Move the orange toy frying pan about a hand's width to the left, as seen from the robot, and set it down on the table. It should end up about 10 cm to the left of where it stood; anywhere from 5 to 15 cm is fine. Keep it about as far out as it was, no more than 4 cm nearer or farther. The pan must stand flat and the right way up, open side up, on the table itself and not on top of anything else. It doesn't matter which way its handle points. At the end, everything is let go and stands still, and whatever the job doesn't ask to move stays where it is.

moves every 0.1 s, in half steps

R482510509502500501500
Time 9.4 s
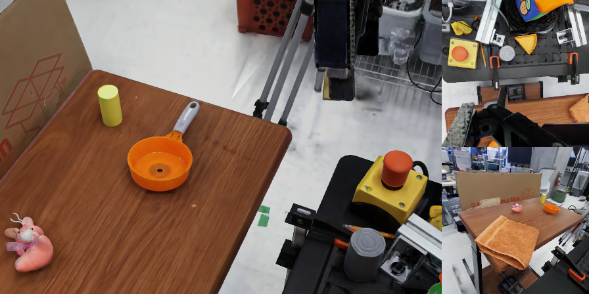C549 R532616367512596473459480411088e614522313

R463520519506500501500
R441534532508500502500
R424544539510500503500
R413548543511500501500
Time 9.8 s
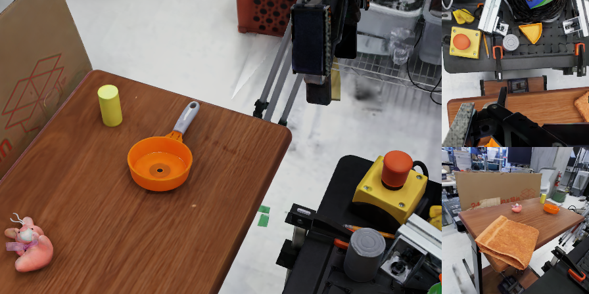C549 R526621371510597477460483410088e609521315

R429534533509500500500
R424532533509502500500
R420534538510502503500
R411538542512502504500
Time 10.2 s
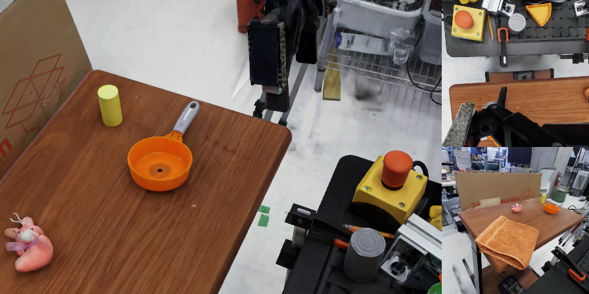C549 R517627376510598482461487409088e600520320

R429528533507502504500
R427534532508502502500
R422538534508504502500
R413544538510504503500
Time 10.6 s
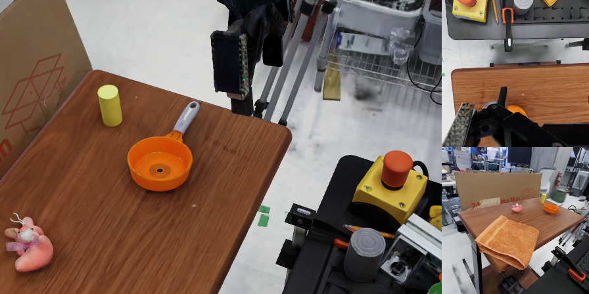C549 R509633380509599486461490409088e591520324

R429534529507504504500
R426540530507502504500
R423544532509504505500
R415550537511504505500
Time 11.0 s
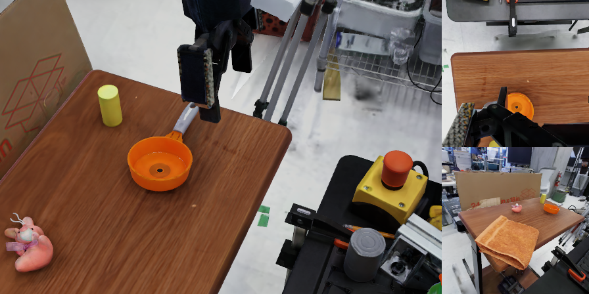C549 R501639385508599490461494408088e582521328

R431538530507504504500
R431544530508502502500
R427550532509502505500
R419558535511502505500
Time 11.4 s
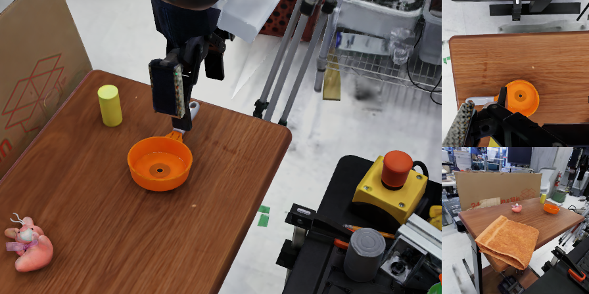C549 R493647389506600494461497408088e574524331

R434546527507502504500
R434552527508504502500
R433556529510504503500
R430560531512504504500
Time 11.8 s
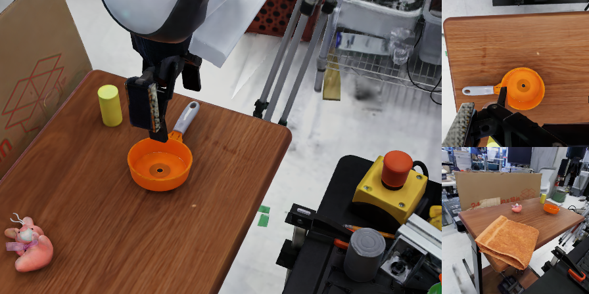C549 R486655392505600498460500408088e565527335

R442550526510502503500
R449550525510502503500
R455544522510502503500
R459538522510500503500
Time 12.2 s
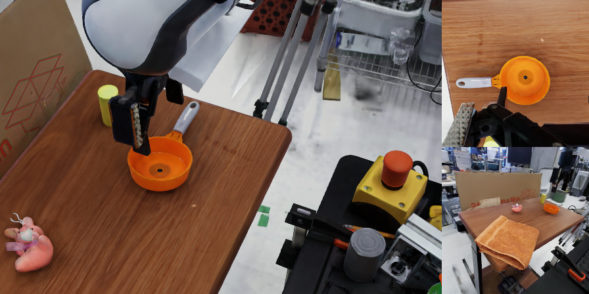C549 R481663395504600501460503409088e558531338

R463532519508500502500
R467526517508500502500
R470520514507502504500
R473518513507502504500
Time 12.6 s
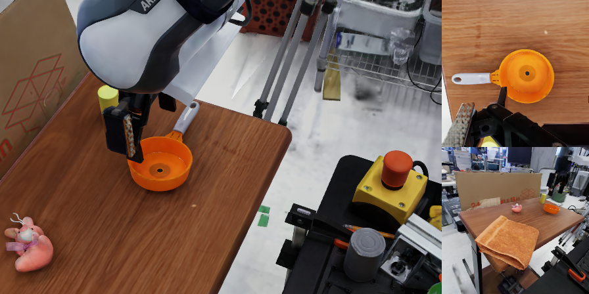C549 R478668396504600503460504409088e554533339

R477516510505500503500
R477514510506500501500
R477514510506500501500
R478512509506500501500
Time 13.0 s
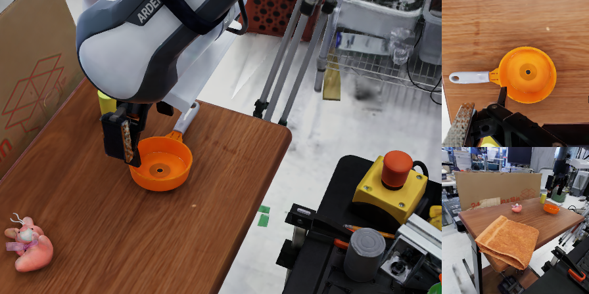C549 R477670397504600504460505409088e552535340

R480506508
R482502509
R483498507
R483496507
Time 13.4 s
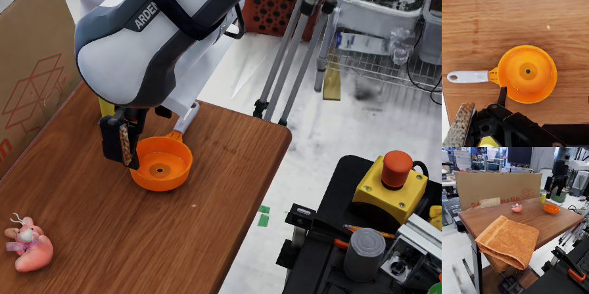C549 R476671397504600505460506409088e551535340

R485496508
R487498504
R492500503
R496502503
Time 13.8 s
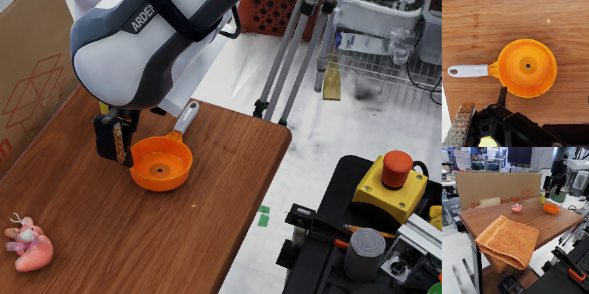C549 R475671397503600506460507409088e551536340

hold
hold
hold
hold
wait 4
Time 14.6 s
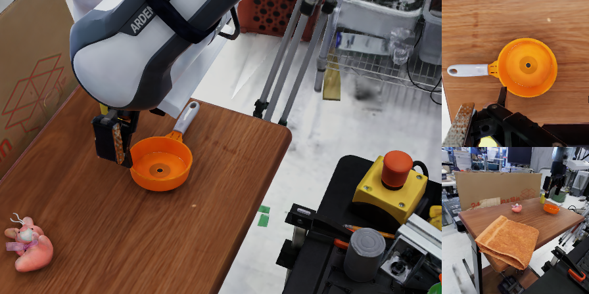C549 R474671398503600506460507409088e550536340

R502514487500498500468
R502530474499496502468
R504554466499494502460
R505574460499492502470
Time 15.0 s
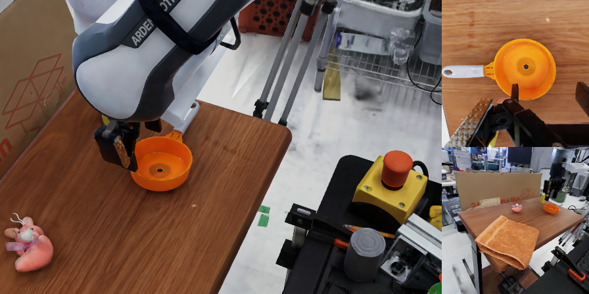C549 R474675396503600507461507408061e549537340

R506576467498494499480
R506570476498496499489
R503550486
R501534489
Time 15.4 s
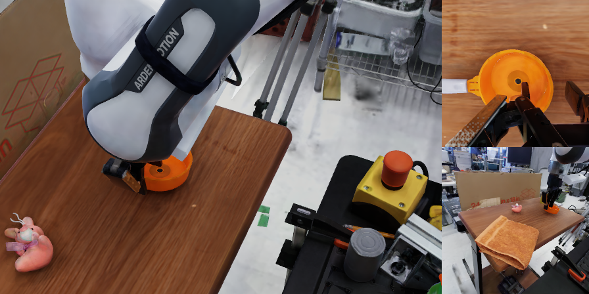C549 R475685394504600507463508408045e545541341

R498520490
R497510489
R497506489
R497504489
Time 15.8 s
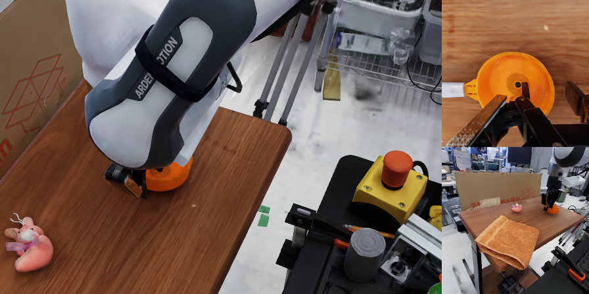C549 R475686394504600507463508408045e544542342

R497502489
R497502489
R497504489496500503460
R497504492496500503460
R499504493497500501460
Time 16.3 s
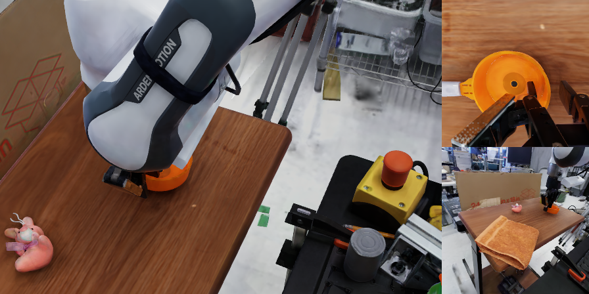C549 R474687393503600507463508407027e543542342

R502504496499500502468
R503502499499500502478
R504500500499500502487
R504500500497500501495
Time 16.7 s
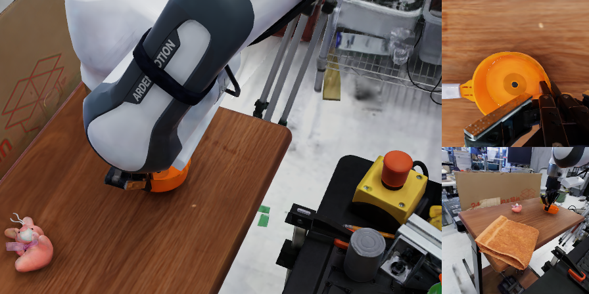C549 R474687393502600507462507408005e543542342

R505500498498498499495
R505488498498498499495
R505474498
R506452496
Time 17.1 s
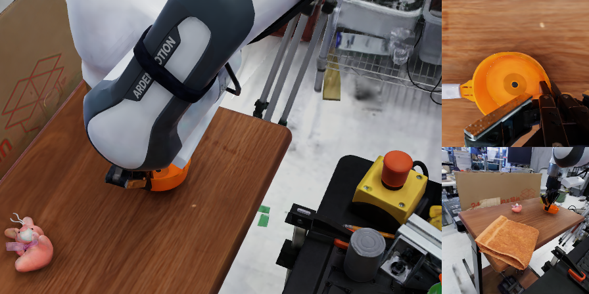C549 R474687393502600507463507407005e544542342

R506432496
R507436495
R510446494
R513464493
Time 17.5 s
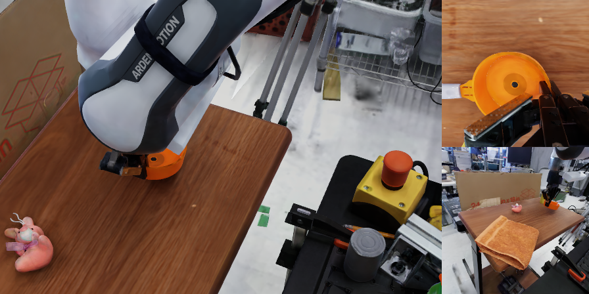C549 R473681393501600507463506407005e546539341

R515476492
R515484492
R514484494
R511482497
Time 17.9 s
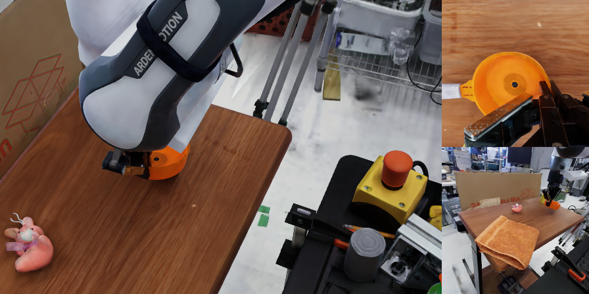C549 R474680393502600506463506407005e547539341

R507484499
R504490500
R504496502
hold
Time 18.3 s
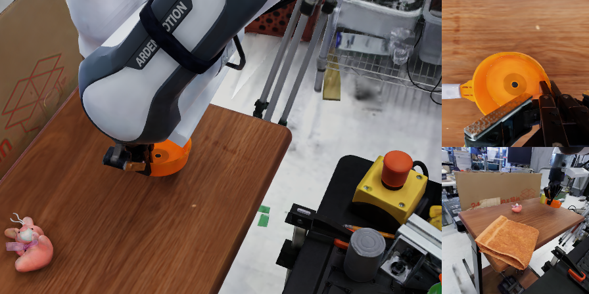C549 R475678392502600505463506407005e549537340

R501504503
R499504502
R497504501
R496504500
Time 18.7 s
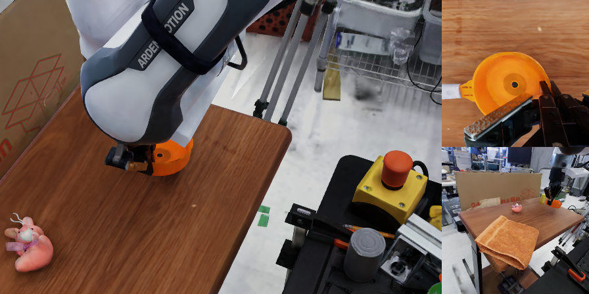C549 R475678392503600506463506407005e549537340

R496504500
R497504501
R496504503
R498504504
R496504503
R496504503
R497504501
R487500482
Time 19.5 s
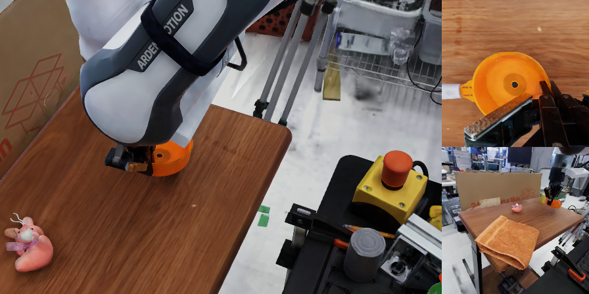C549 R475678392503600506463506407005e548537339

R475498460
R462498438
R454498420
R458500424
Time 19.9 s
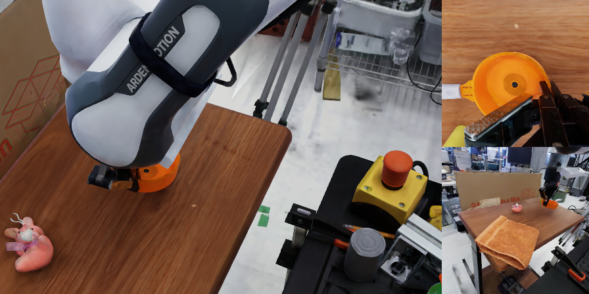C549 R470678384503600506463507407005e547537337

R462506429
R469514439
R472518450
R476516463
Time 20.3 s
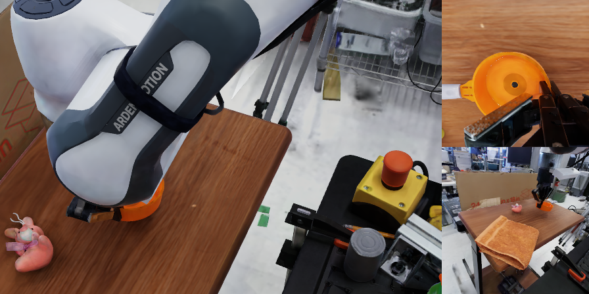C549 R466679374503600506463507407005e545538333

R479520476
R479522485
R480524492
R479524493
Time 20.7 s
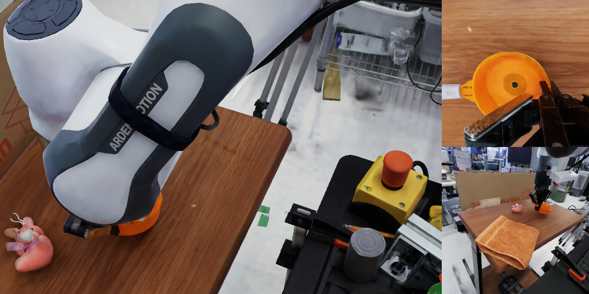C549 R466682371504600506463507407005e543539333

R479522493
R478520495
R479520496
R480516499
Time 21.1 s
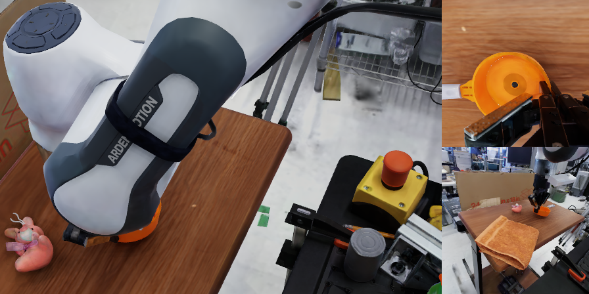C549 R465685371504600506463507407005e542540333

R482514500
R482512500
R482508500
R482506500
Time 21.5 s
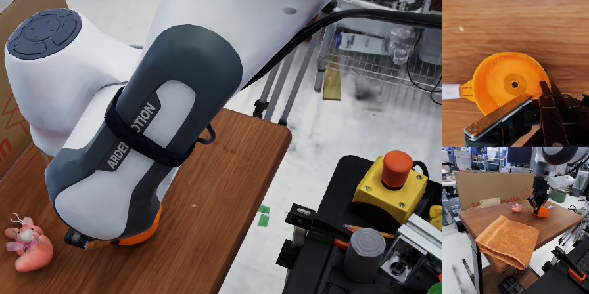C549 R465686371504600506463507407005e541541333

R482504500
R483502498
R485502499
R489502499
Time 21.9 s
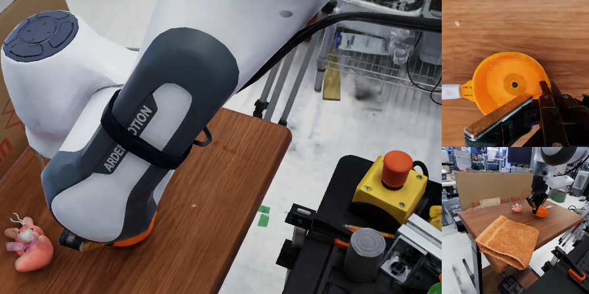C549 R463686370503600506463507407005e540542333

R495502502
hold
hold
hold
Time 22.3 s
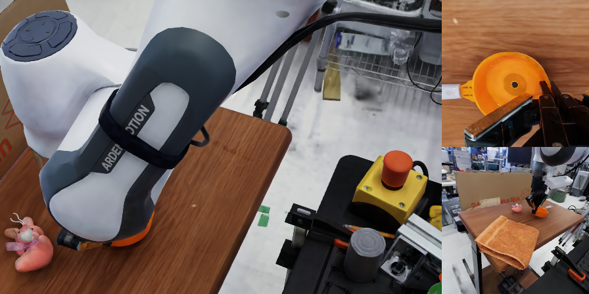C549 R463687371503600506463507407005e540542334

hold
hold
hold
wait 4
R503498499500500500540
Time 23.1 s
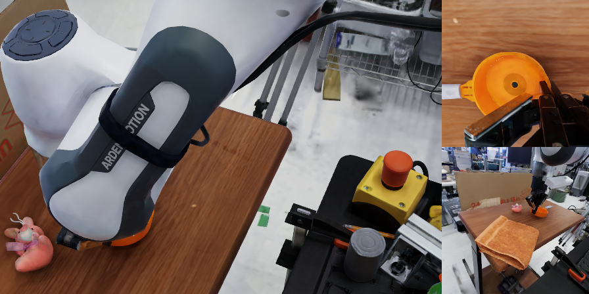C549 R463687371502600506463507407006e540542334

R503496499500500500540
R503494499500500500538
R503492499500500500529
R503474499500500500520
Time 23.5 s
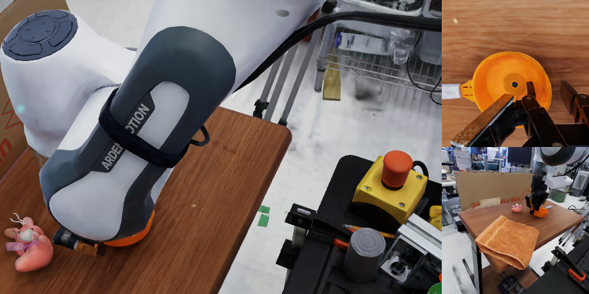C549 R463687371502600506463507407038e540542334

R503454499500500500511
R504420497500500500527
R506390496501500498525
R512384495500500496540
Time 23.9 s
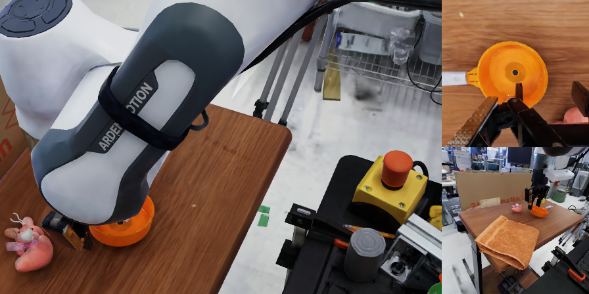C549 R461679371501600506463506407062e544539333

R516388495500500496531
R519422494500500496522
R521456495500500496512
R523482494
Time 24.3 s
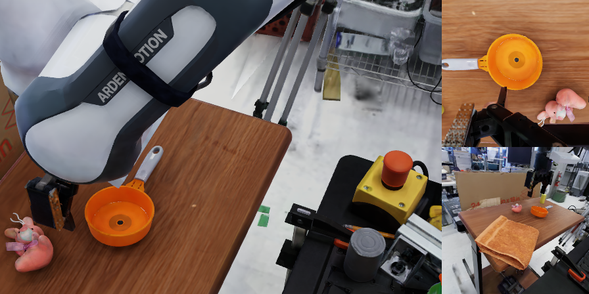C549 R460667371500600506462506408088e550534331

R523496494501498494500
R523498494501498494500
R521496495501498494500
R518494496
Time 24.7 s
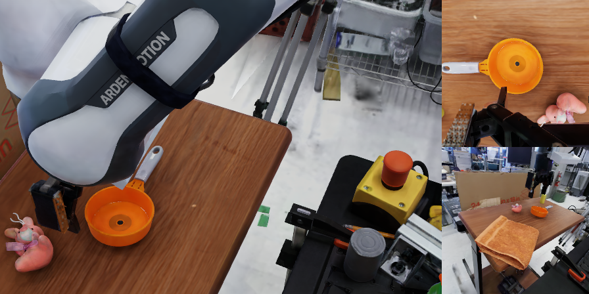C549 R462668371502600506463506407088e550534331

R513492497
R508492497
R504494500
R503496499
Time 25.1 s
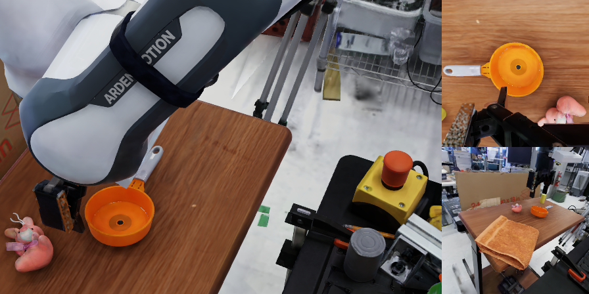C549 R463667370503600506464507407088e551533331

hold
hold
hold
hold
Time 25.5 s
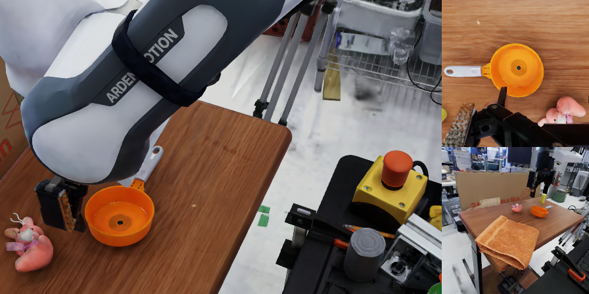C549 R463666370503600506464507407088e551533331

hold
hold
hold
hold
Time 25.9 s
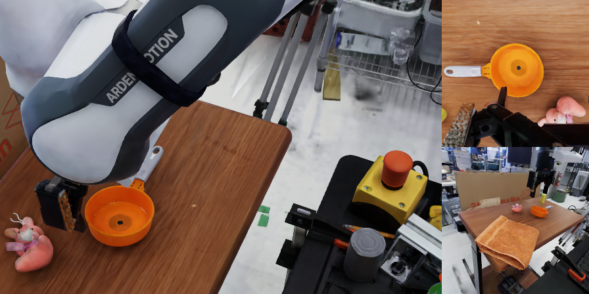C549 R463666370503600506464507407088e551533331

hold
hold
hold
hold
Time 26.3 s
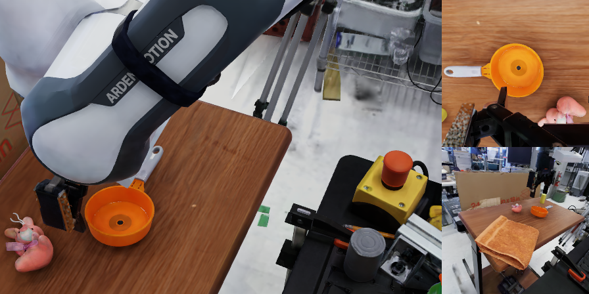C549 R463666370503600506463507407088e551533330

done
